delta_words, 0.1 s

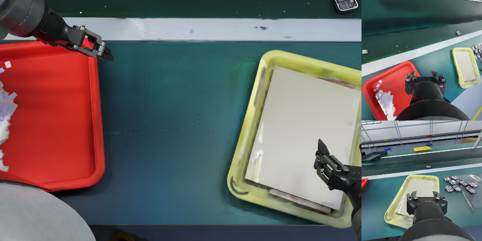R 281 744 231, 3 64 76, 99 7 -10, 70. L -149 728 397, 37 92 15, 87 -29 -39, 70. Camera 841, 1 94 35, 100 -1 0

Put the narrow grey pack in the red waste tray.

R right 9 down 3 away 7 tipnear 1 tipleft 1 close 4 L right 33 down 3 tipnear 5 ccw 1 tipleft 1 close 6
